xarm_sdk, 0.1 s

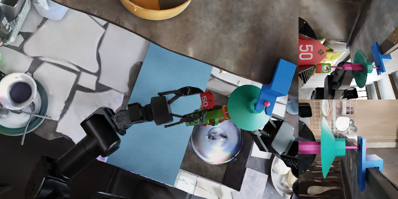R 382 24 735, 25 93 25, 97 -25 -1, 22. L 387 106 641, 48 -80 36, -86 -51 2, 47. Camera 217 299 1380, 16 -7 -98, 33 -94 12
right.set_servo_cartesian([382.1, 24.3, 734.7, -2.7, -75.3, -102.1])
right.set_gripper_position(197)
left.set_servo_cartesian([386.6, 105.7, 640.7, 3.2, -68.6, 117.8])
left.set_gripper_position(423)

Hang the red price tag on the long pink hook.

right.set_servo_cartesian([382.0, 24.4, 734.8, -2.7, -75.3, -102.1])
right.set_gripper_position(0)
left.set_servo_cartesian([382.3, 99.4, 651.3, 1.5, -67.8, 118.2])
left.set_gripper_position(24)
